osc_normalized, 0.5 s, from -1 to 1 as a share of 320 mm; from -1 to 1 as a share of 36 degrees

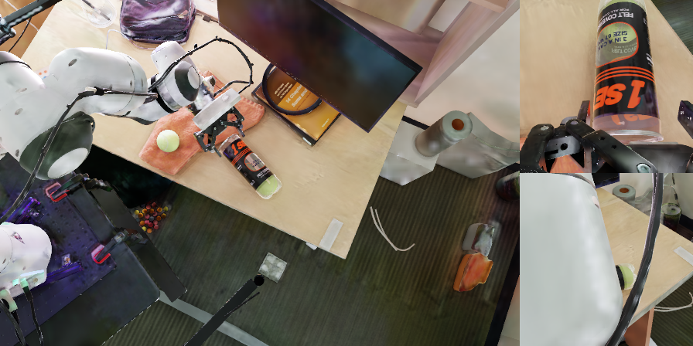R 594 -83 69, 2 -70 -71, -100 -5 2, 88. Camera 446 -385 1208, 14 16 -98, 77 -64 0

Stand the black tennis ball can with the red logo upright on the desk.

[0.000, -0.009, -0.053, -0.006, -0.003, -0.006, -1.00]
